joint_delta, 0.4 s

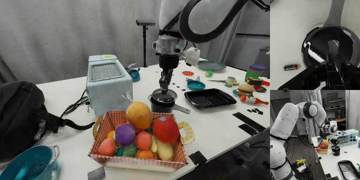R joints 5 39 10 -100 -11 138 -1, 641 166 137, -1 -1 -100, -39 92 0, 11. Camera 398 525 403, 67 -52 -53, -63 -78 -3

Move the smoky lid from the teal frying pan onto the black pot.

R500514498522501494490489
